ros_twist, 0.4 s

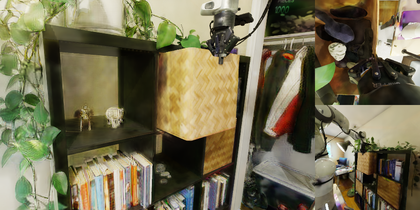R 458 94 306, 0 0 -100, -100 4 0, 6. Camera 75 690 257, 77 -60 -19, -61 -79 3

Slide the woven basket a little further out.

twist: {linear: {x: 0.042, y: -0.002, z: -0.002}, angular: {x: 0.00, y: 0.00, z: 0.00}}
gripper: {position: 0.000}
